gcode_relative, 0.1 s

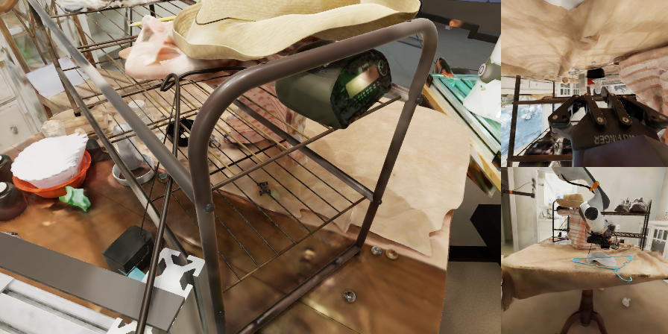R 755 80 117, 69 53 -49, -59 81 4, 29. Camera 661 892 496, 4 -76 -64, -100 -6 0

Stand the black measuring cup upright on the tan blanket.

G91 G1 X9.3 Y6.5 Z-4.6 A0.2 B-0.6 C0.3 S29.3
